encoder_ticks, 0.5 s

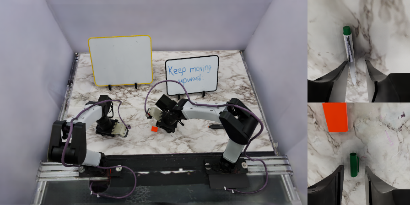R joints 51 102 60 -31 -7 -24, 202 -37 24, 6 31 -95, 97 -24 -1, 31. L joints -8 81 39 -51 7 97, 188 296 19, -9 -11 -99, -96 26 6, 27. Camera -175 50 956, 50 -1 -87, -2 -100 0
2624,3204,2727,1692,1965,1776,31,1959,2971,2487,1465,2133,3155,27

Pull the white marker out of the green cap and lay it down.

2627,3126,2938,1416,1965,1780,32,1959,2892,2731,1180,2116,3149,28
